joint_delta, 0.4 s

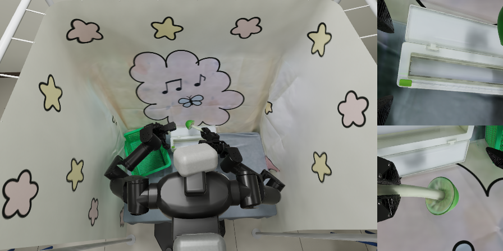R joints -6 -43 40 -136 32 48 26, 465 -94 199, 76 38 -52, 63 -25 74, 12. L joints -29 36 -42 -113 -28 60 -82, 427 131 119, 6 -36 -93, -99 -16 -1, 92. Camera -134 39 1447, 45 -3 -89, -4 -100 1

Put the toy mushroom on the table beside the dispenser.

R680521279446346517468488 L496480474519485509513501
